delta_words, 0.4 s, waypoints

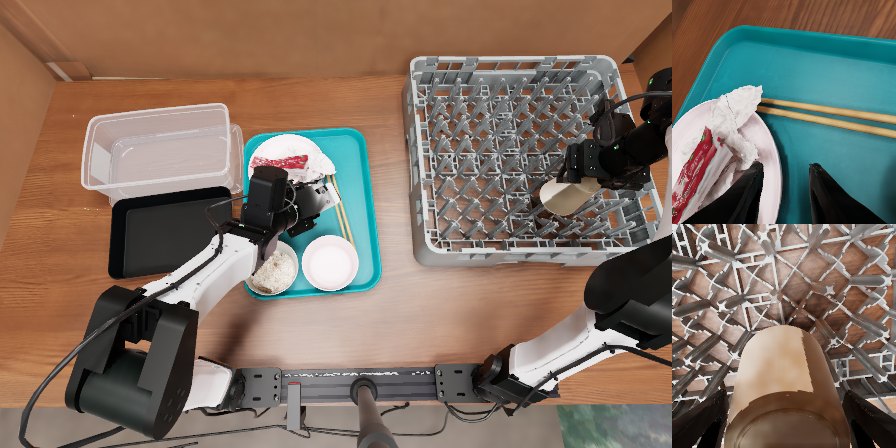R 448 603 294, 1 100 9, 99 0 -15, 64. L -56 707 304, 43 69 59, 46 39 -80, 29. Camera 792, -1 95 33, 100 1 0

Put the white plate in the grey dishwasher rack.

R left 2 up 1 away 2 tipaway 1 tipleft 1 close 4 L left 6 down 9 tipnear 1 ccw 1 tipleft 3 close 1
